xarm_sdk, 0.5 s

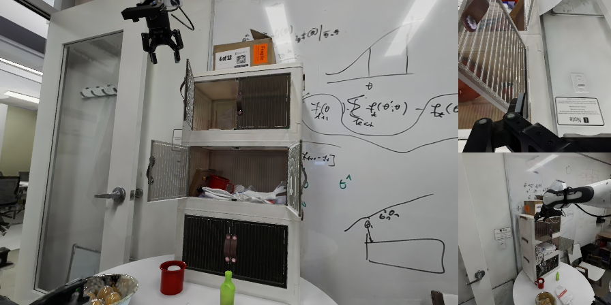R 619 133 801, 55 10 -83, -13 99 3, 87. Camera 3 -410 423, 91 41 8, 41 -91 4
arm.set_servo_cartesian([618.8, 132.7, 801.2, 177.8, 34.1, -173.6])
arm.set_gripper_position(846)

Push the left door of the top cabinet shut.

arm.set_servo_cartesian([630.8, 68.4, 758.6, 179.6, 33.8, -174.3])
